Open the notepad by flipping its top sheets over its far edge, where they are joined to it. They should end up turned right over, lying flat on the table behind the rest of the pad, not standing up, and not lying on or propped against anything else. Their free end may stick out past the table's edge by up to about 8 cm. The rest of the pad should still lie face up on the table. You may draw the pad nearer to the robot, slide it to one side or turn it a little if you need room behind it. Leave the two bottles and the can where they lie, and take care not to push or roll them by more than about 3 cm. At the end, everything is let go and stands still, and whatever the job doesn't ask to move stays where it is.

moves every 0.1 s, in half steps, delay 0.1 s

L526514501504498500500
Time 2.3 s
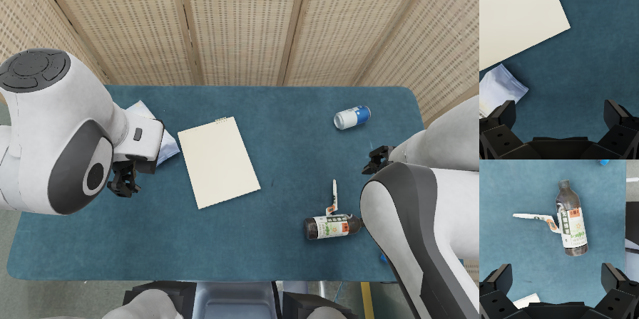C568 R570636287500600501491501400085e559554168 L446637301498600502490502401085e436553182

L550528502506494501500
L578546500509492500490
L581548502511492501490
L589554505513490500484
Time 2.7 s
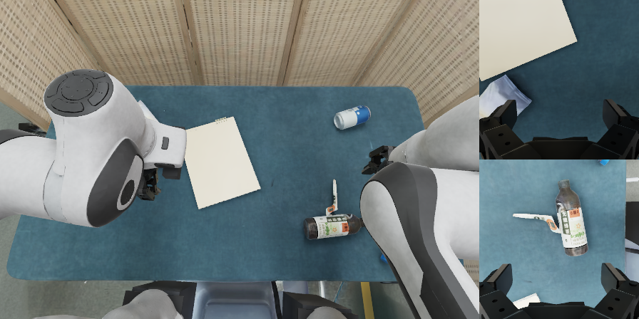C568 R570636287500600501491501400085e559554168 L457643301497600507494507400078e437553182

L593560505513488500492
L595564506515488501486
L593566505515488501492
L593566505516488499485
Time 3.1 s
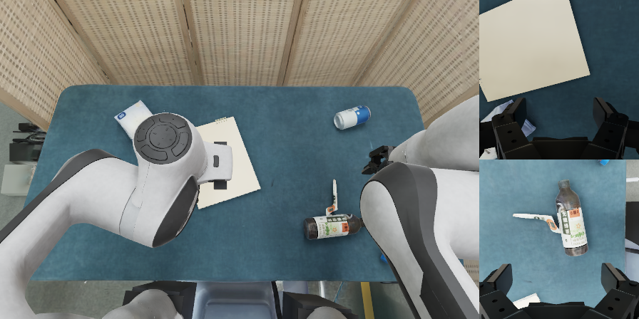C568 R570636287500600501491501400085e559554168 L476655302496598518502518402062e440550188

L591568504516488499491
L585572508519486502483
L583576507519484502490
L581580508520484501481
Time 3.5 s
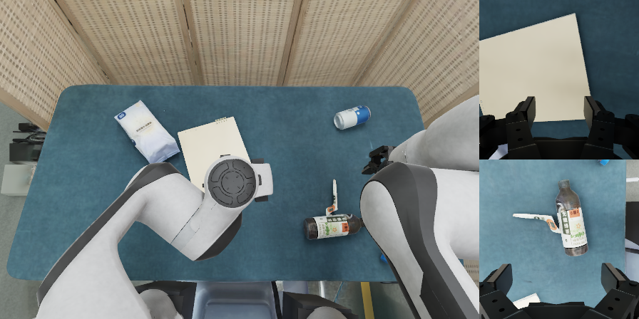C568 R570636287500600501491501400085e559554168 L495669302493595529512530405043e449548199

L576580508521484502489
L569584509524482501487
L573592509527480500500e644554523
L572604504527480500500e672578488
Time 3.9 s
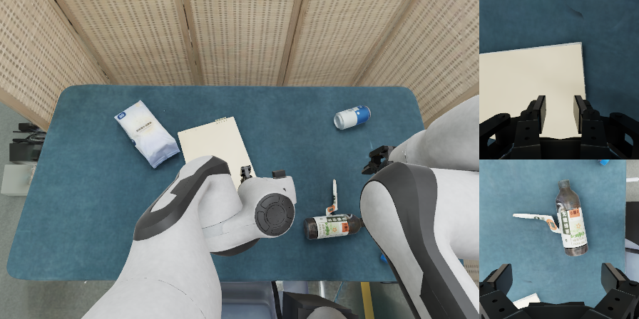C568 R570636287500600501491501400085e559554168 L506682304489591540520542411026e463550211

L566622497529478501500e693604465
L552624490523480502500e672606466
L535614488517482502500e638598476
L519580494509488500500e587570486
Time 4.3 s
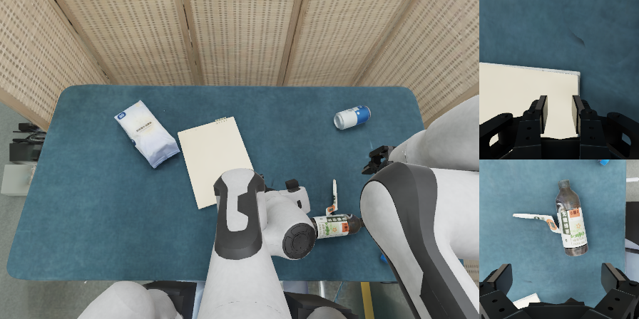C568 R570636287500600501491501400085e559554168 L515695305484584552529555421025e484560207

L513530502505494498500
L507496503
hold
hold
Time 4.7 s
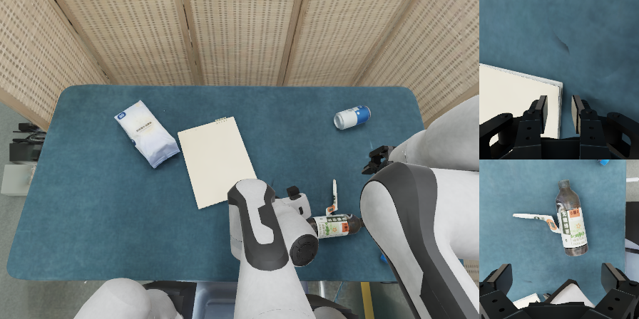C568 R570636287500600501491501400085e559554168 L517703304481582555532558425025e495569205

hold
L501504503
L500506509
L498506513
L500506513
L501508512
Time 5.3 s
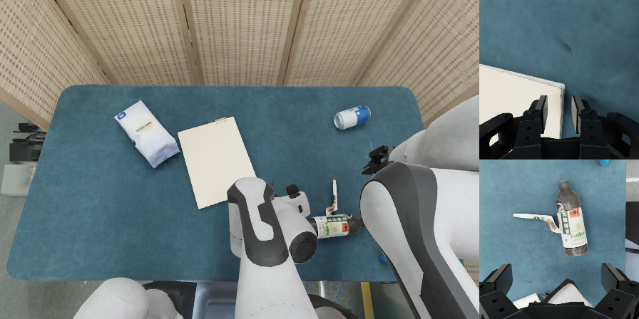C568 R570636287500600501491501400085e559554168 L517703306481582555532558425025e496570206

L501508512
L500508513
L499508511
L502506505
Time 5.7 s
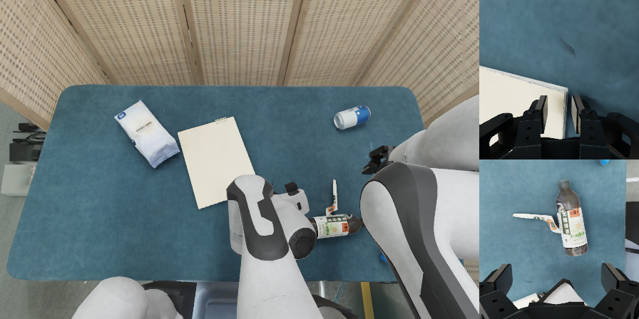C568 R570636287500600501491501400085e559554168 L516705308481582555532558425025e497571207

L504506502
L503504499
L500506500
L502506501
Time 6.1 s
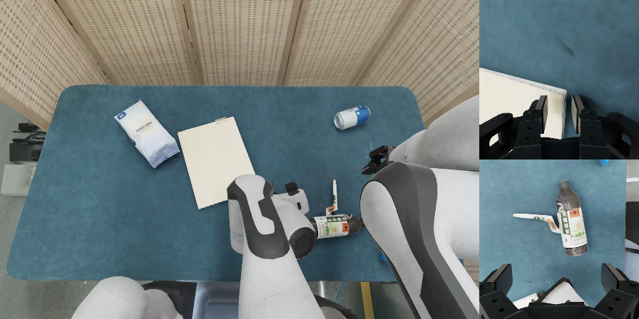C568 R570636287500600501491501400085e559554168 L516706308481582555532558425025e498572208

L502506501
L502506501
L502508501
L502508501
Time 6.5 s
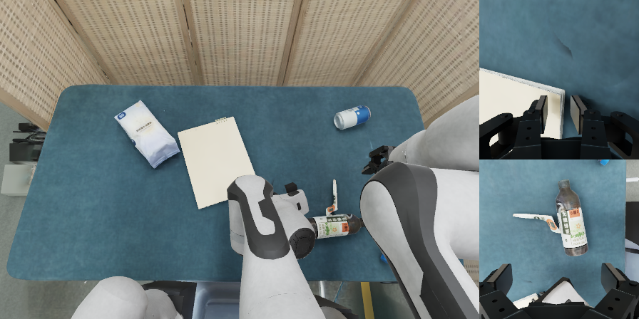C568 R570636287500600501491501400085e559554168 L517706308481582554532558425025e499572208

L502508501
L502506501
L503506499
L503506499
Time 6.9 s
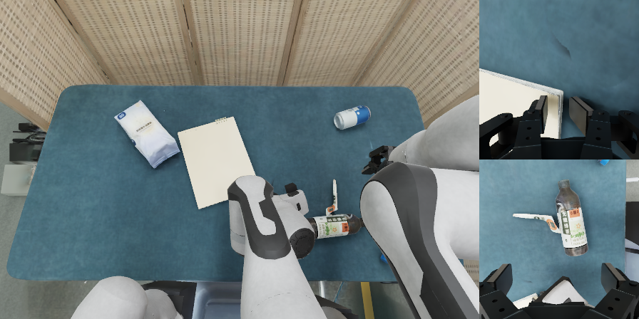C568 R570636287500600501491501400085e559554168 L517707308481582555532558425025e499573208

L503506499
L503504499
L500500500
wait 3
L500492500
L500482500
L499484506
L497494512
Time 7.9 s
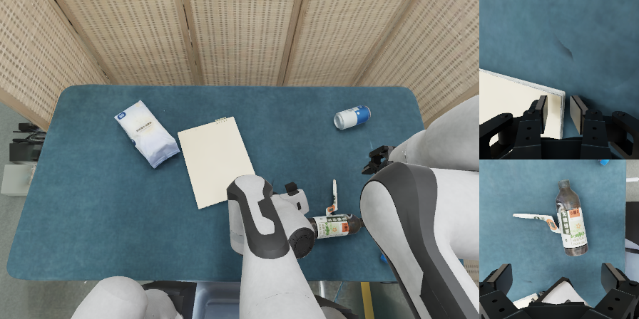C568 R570636287500600501491501400085e559554168 L517706308482582555533557425025e499572208

L495502515
L497502516
L497496512
L498492508
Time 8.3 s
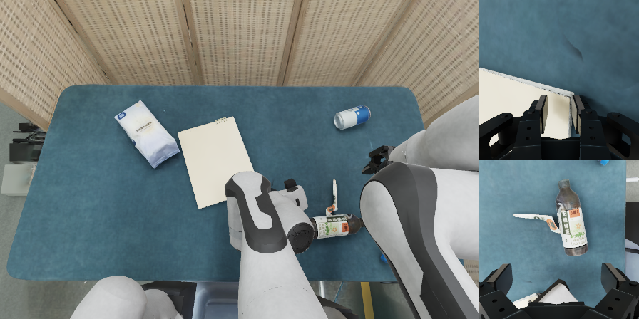C568 R570636287500600501491501400085e559554168 L516705310482582554533557425025e498572209

L497480510500498500500
L495470511
L493458514
L492456516
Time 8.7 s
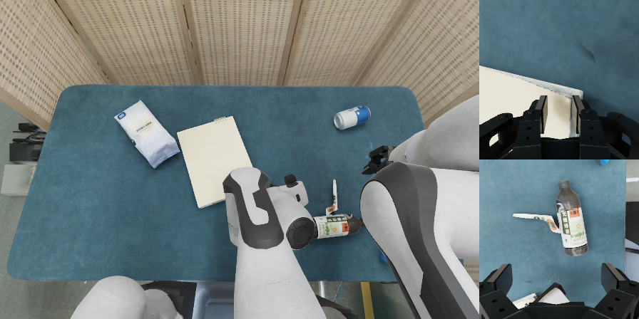C568 R570636287500600501491501400085e559554168 L516701312482582554534557425025e496569210

L490456520
L489456523
L485460531501498503500
L486462533
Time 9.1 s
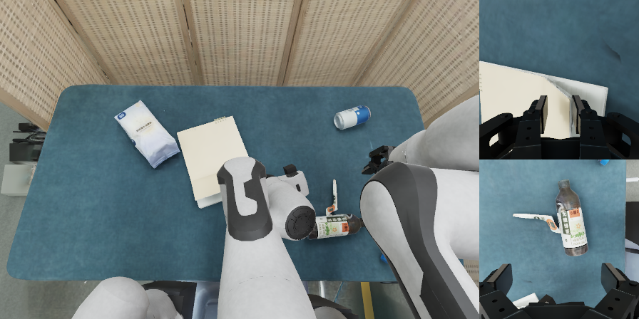C568 R570636287500600501491501400085e559554168 L514693317481582554534557425025e491564212

L489476532
L490490526
L490498520
L497506510500500500489
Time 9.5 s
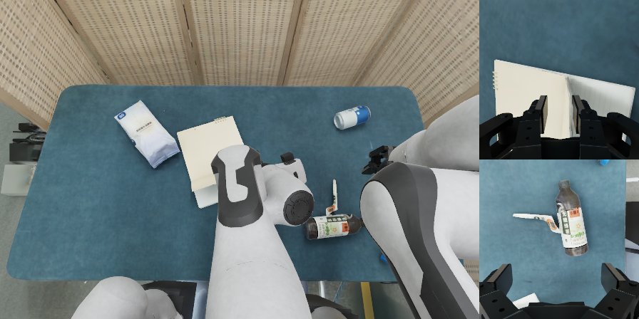C568 R570636287500600501491501400085e559554168 L511689323480582554534558426025e489562214

L500510504500500500489
L499514506500500500492
L498512508
L501510503500498500486
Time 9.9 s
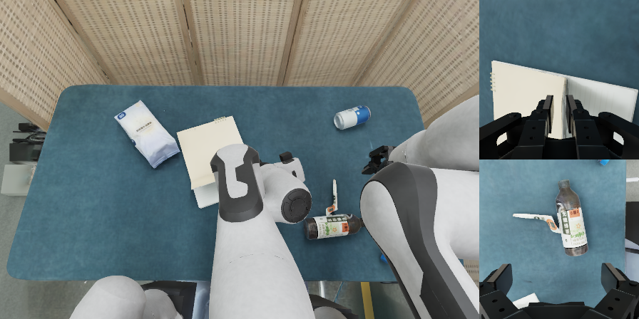C568 R570636287500600501491501400085e559554168 L511691324481582554534557425014e490563216

L503508495500498500485
L502504496501500503486
L499500502501500503495
hold
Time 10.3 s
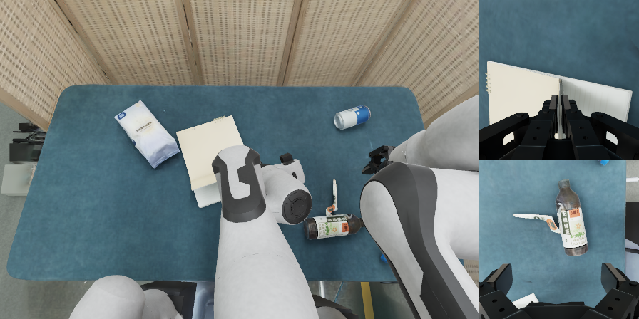C568 R570636287500600501491501400085e559554168 L512692323480582554534557425004e491564216

hold
hold
hold
L511480486485500495496
L525464467469500490496
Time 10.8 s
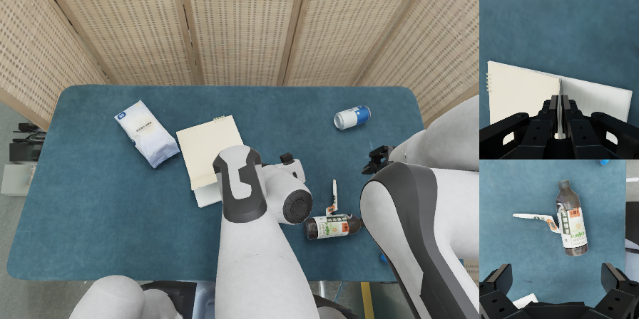C568 R570636287500600501491501400085e559554168 L512692323480582553534557425004e488563217

L533448454459502484496
L529450454460502485496
L534458443468500489496
L538456436473500491496
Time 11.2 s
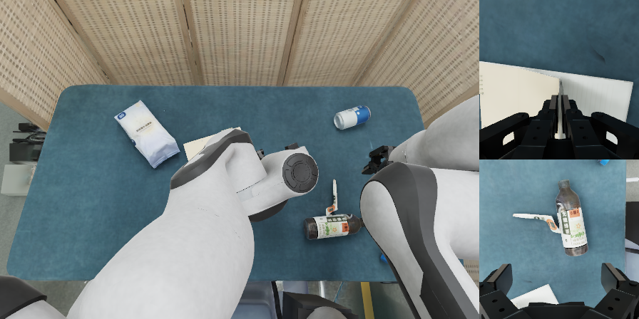C568 R570636287500600501491501400085e559554168 L518682314489595530539532413004e465551228

L534450439481500493496
L527450440487500496496
L512440470492500498496
L502430496494500499496
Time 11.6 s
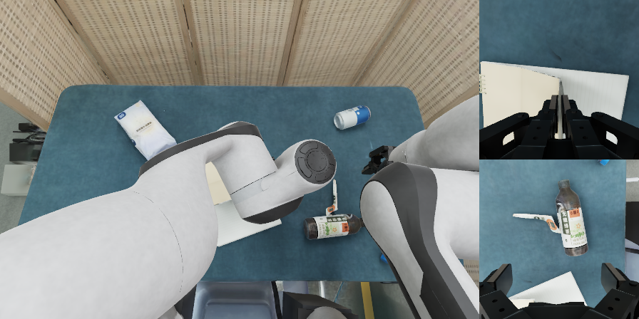C568 R570636287500600501491501400085e559554168 L524672302494598517539518410004e449547232

L484416537494500499496
L478410554492500498496e433506528
L471418573492500498496e459506525
L471430579490500497496
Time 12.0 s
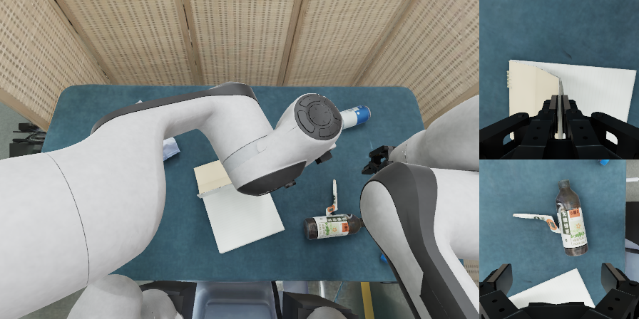C568 R570636287500600501491501400085e559554168 L521654311496599512540513409004e437548236

L470442585490500497496
L472444589490500497496
L476462577492500498496
L484480557493502497496
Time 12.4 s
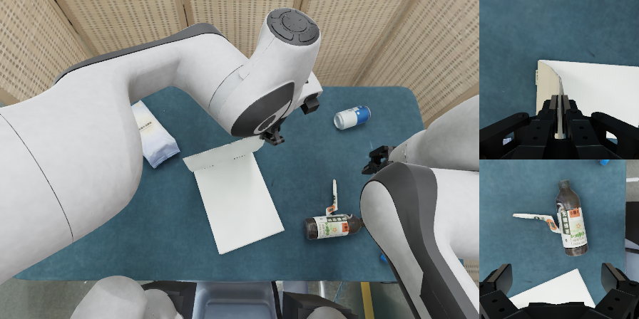C568 R570636287500600501491501400085e559554168 L514642329498600505541506409004e438548239

L492498534
L487500540492500498496e445522578
L482498542494498499496
L482496551494500499496
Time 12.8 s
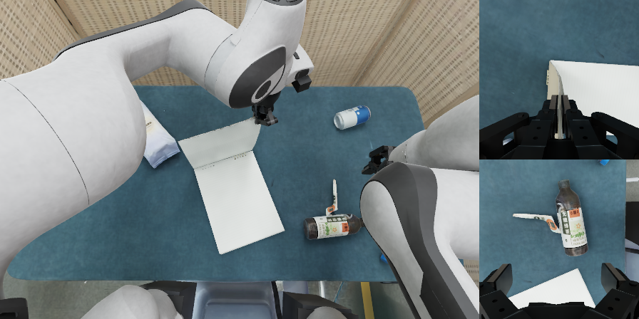C568 R570636287500600501491501400085e559554168 L511641338500600501540501408004e440550244

L484498552496500500496
L480504564494500499496
L483506549
L488508543496500500496
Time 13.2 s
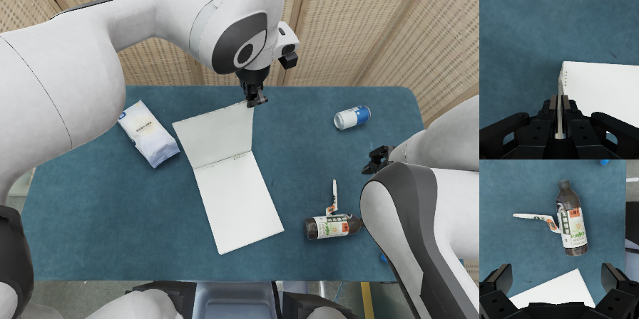C568 R570636287500600501491501400085e559554168 L507641350501600497540497409004e434557258

L487514545496500500496
L478520567492500498496
L482518551495500497496
L488518543496500500496
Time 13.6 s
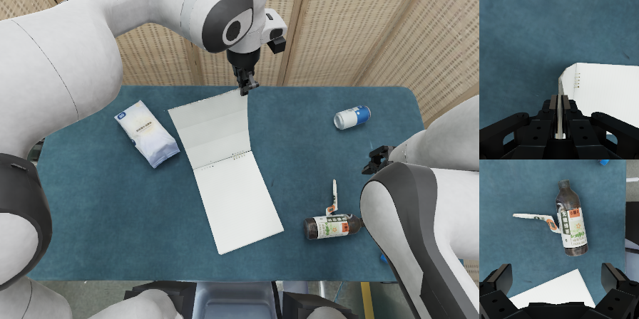C568 R570636287500600501491501400085e559554168 L503644360503600493541492409004e432564268

L488516548496500500496
L479526566492500498496
L484526546495500497496e513538537
L491526536496500500496e519532529
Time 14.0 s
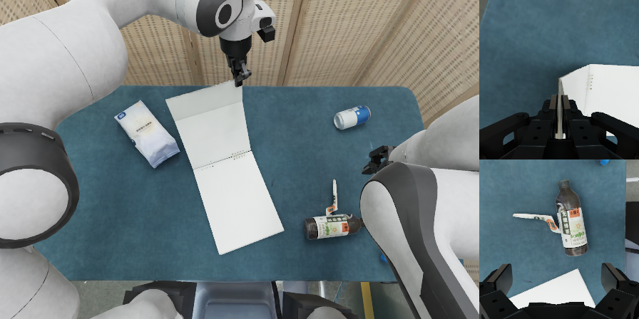C568 R570636287500600501491501400085e559554168 L499648371505599489541488409004e432573277

L492530534494502499496
L483546554490502497496
L484540543492500498496
L491534533496500500496
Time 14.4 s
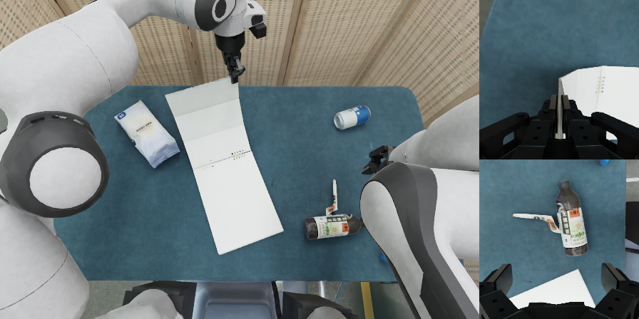C568 R570636287500600501491501400085e559554168 L496656379506598484540482410004e435582284

L492532534497500501496
L484554546494500499496
L488546534494500499496
L495540524
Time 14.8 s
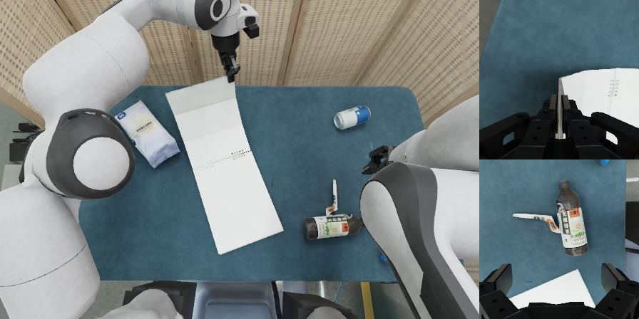C568 R570636287500600501491501400085e559554168 L494665386508598480540479411004e439592290

L496540522
L490566531498500499496
L492556525
L492542525505500503514
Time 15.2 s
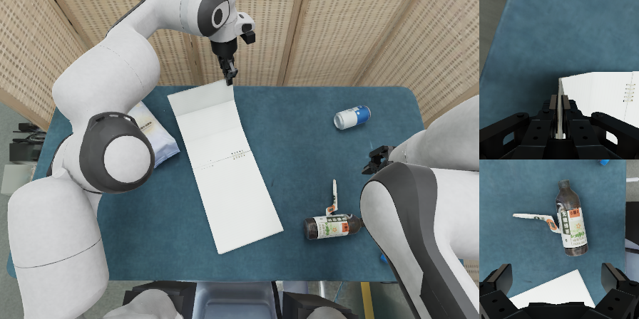C568 R570636287500600501491501400085e559554168 L492675391508597479540477411004e442601294

L496536527513500506508
L491558531513500506518
L490570531511500505510
L494562526510502503529
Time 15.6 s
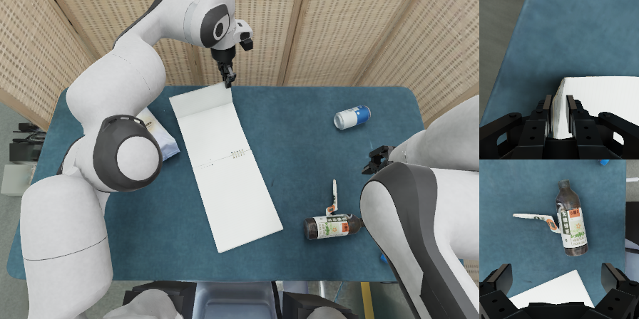C568 R570636287500600501491501400085e559554168 L490685397505599485540485410018e443607295

L498552517506506501520
L497552510502506501540e513524504
L497552510502506501532e516526503
L506528505502504501524
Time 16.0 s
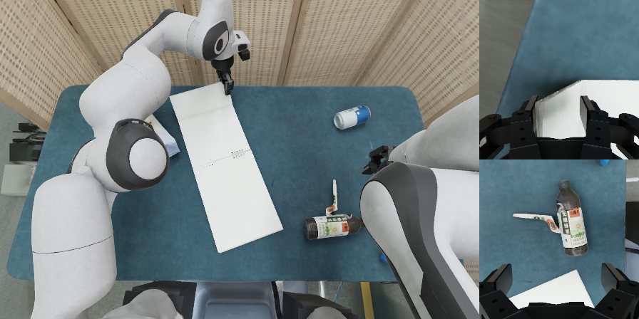C568 R570636287500600501491501400085e559554168 L488696400504599489537488408044e444612296

L503522504502504501534
L495524506504504502525
L497532505504504502517
L501526503504502502508
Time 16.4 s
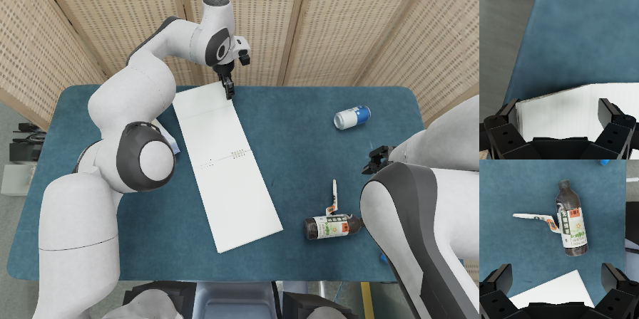C568 R570636287500600501491501400085e559554168 L488702401503599490534490407078e446615297

L498512508
L497506512504500502500
L496508513505502503500
L497510512505502503500
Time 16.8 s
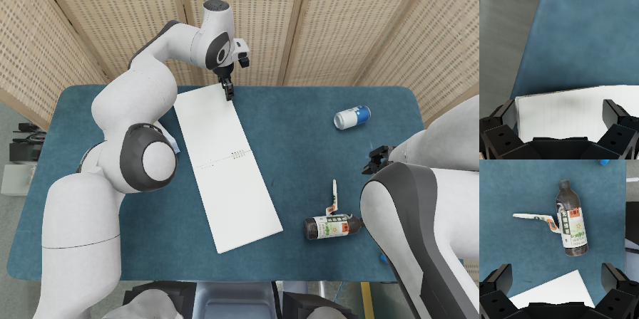C568 R570636287500600501491501400085e559554168 L488704403503600492534492406082e446617297

L497508512
L498506508
L500504504
L503502499
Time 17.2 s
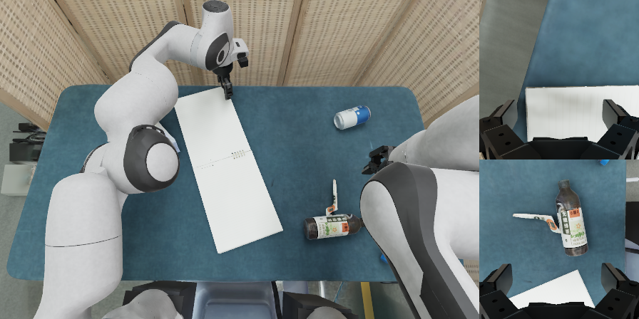C568 R570636287500600501491501400085e559554168 L487705405502600494533494406082e447618297

hold
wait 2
L500462500
L500422500
L506396483504500502500
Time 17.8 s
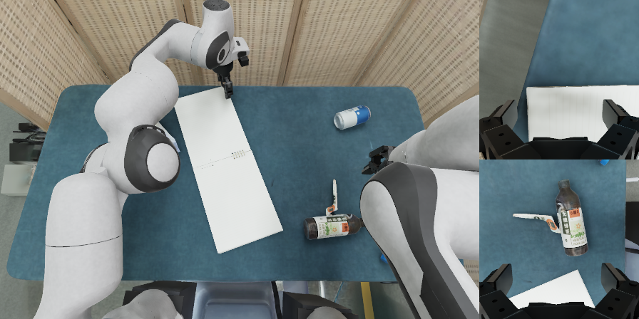C568 R570636287500600501491501400085e559554168 L487701405502600495533494406082e446616296

L511406468504498502500
L516424454504498502500
L513422460504498500500
L516418459506498501500
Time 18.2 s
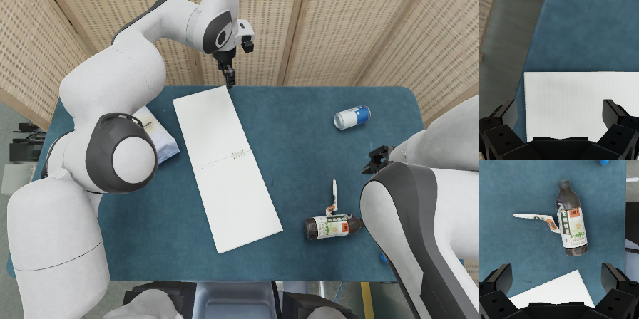C568 R570636287500600501491501400085e559554168 L489680399500600498534498406082e442598292

L514416458506498501500
L509454473
L502492492e504484491
L501516503e508504502
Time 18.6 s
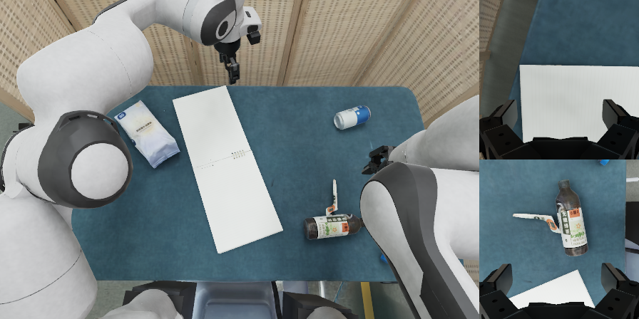C568 R570636287500600501491501400085e559554168 L491666393498600501535502406082e439584286

L503508504
L504494500
hold
hold
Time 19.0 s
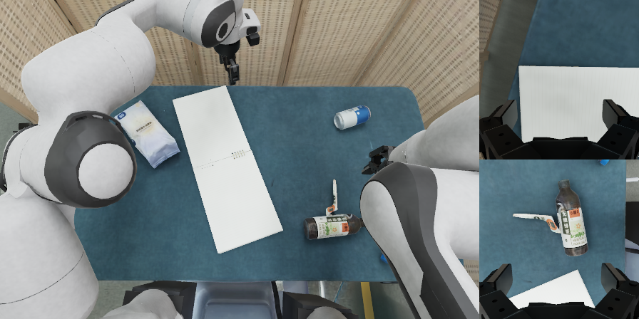C568 R570636287500600501491501400085e559554168 L491667393499600501535501406082e439585286

hold
hold
hold
hold
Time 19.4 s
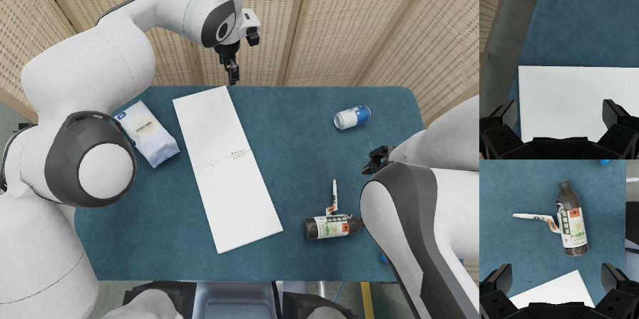C568 R570636287500600501491501400085e559554168 L491668393499600501535501406082e439585286

hold
hold
hold
hold
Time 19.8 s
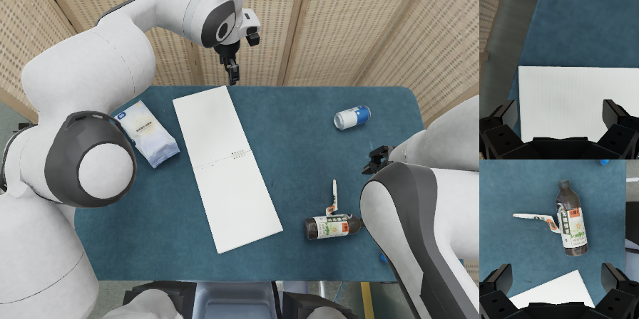C568 R570636287500600501491501400085e559554168 L491668393499600501535501406082e439585286

hold
hold
hold
hold
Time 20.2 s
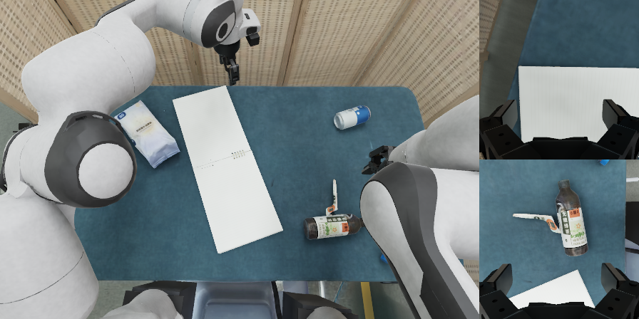C568 R570636287500600501491501400085e559554168 L491668393499600501535501406082e439585286

done
